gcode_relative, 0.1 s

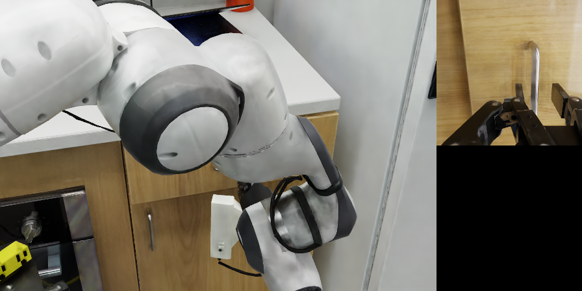R 627 305 93, 25 97 4, 0 -4 100, 37. Camera 162 -443 735, 40 72 -56, 87 -48 0

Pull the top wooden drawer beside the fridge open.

G91 G1 X0.0 Y0.0 Z0.0 A0.0 B0.0 C0.0 S0.0
